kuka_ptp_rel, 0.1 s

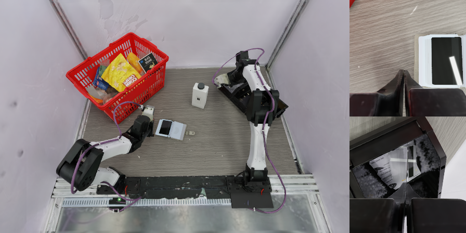R joints 0 137 124 -55 -9 -108, 567 -315 76, 37 16 -92, 87 30 40, 0. L joints -31 78 24 16 -15 -11, 299 166 42, 79 -18 -59, -23 -97 0, 0. Camera -171 10 952, 50 2 -86, -1 -100 -3

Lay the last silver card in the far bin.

R: PTP_REL {A1 0.00, A2 -0.12, A3 -1.05, A4 1.05, A5 0.07, A6 -0.05}
R: GRIP(0.0)
L: PTP_REL {A1 -0.21, A2 -0.26, A3 0.20, A4 -0.32, A5 -0.11, A6 -0.37}
